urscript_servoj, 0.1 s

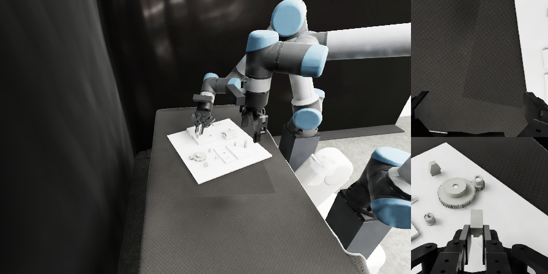R joints -212 -68 122 -136 -40 -101, 565 -221 74, 32 70 -64, 91 -42 0, 11. L joints -214 -97 107 -100 -90 -41, 437 117 276, 0 0 -100, 12 -99 0, 85. Camera 672 709 696, -12 -81 -57, -99 15 -1
servoj([-3.6956, -1.1824, 2.1293, -2.3745, -0.7058, -1.7585]) # right
rq_move(221) # right
servoj([-3.7386, -1.6874, 1.8701, -1.7515, -1.5678, -0.7120]) # left
rq_move(0) # left

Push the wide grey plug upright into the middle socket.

rq_move(254) # right
servoj([-3.8103, -1.5380, 1.8005, -1.8299, -1.5689, -1.1136]) # left
